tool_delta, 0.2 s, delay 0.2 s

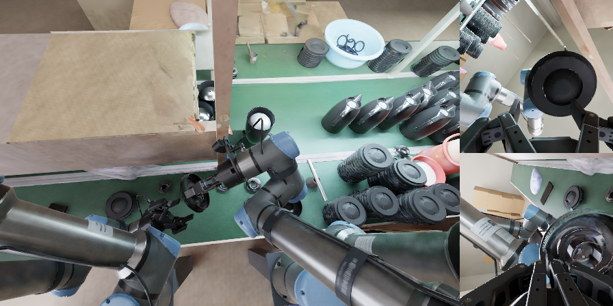R -88 551 111, -84 44 -32, 33 88 34, 3. L -115 653 79, 84 -44 32, -54 -64 55, 72. Camera 896, 5 91 40, 100 -5 0

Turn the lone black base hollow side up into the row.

R500498492500500499497 L496504497500500500501
